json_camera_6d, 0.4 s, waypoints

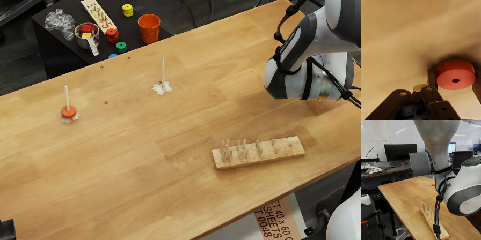R 317 -129 1411, 0 18 98, -100 1 0, 37. Camera 1003, 0 -65 -76
{"arm": {"position": [0.317, -0.129, 1.411], "rotation": [0.007, 0.983, -0.184, -1.000, 0.007, -0.003], "gripper": 0.037}}

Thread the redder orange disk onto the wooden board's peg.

{"arm": {"position": [0.317, -0.147, 1.374], "rotation": [0.015, 0.983, -0.184, -1.000, 0.013, -0.011], "gripper": 0.000}}
